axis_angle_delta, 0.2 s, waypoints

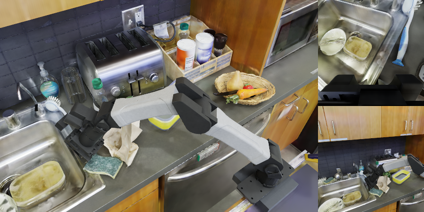R 405 422 16, 43 36 -83, 49 -86 -12, 35. Camera -169 530 799, 58 -41 -71, -58 -82 0

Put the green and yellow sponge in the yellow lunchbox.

position: -1.3 -1.6 -0.9; rotation: -0.20 0.62 -0.76 5.2; gripper: 3.6
